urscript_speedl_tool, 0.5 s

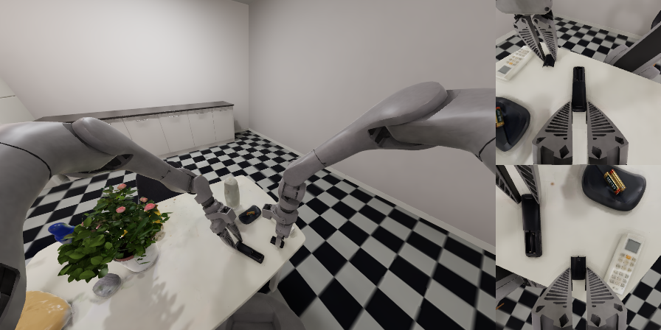R 148 663 362, 0 100 0, 47 0 88, 33. L -52 658 350, 47 84 -26, -47 0 -88, 34. Base. Camera 678, 0 54 84, 100 0 0

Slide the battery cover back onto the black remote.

speedl(in_tool([-0.003, -0.009, -0.014, 0.01, 0.00, 0.00]), a=5) # right
rq_move(194) # right
speedl(in_tool([0.000, 0.000, 0.000, 0.00, 0.00, 0.00]), a=5) # left
rq_move(204) # left
set_base([0.000, 0.000, 0.000])
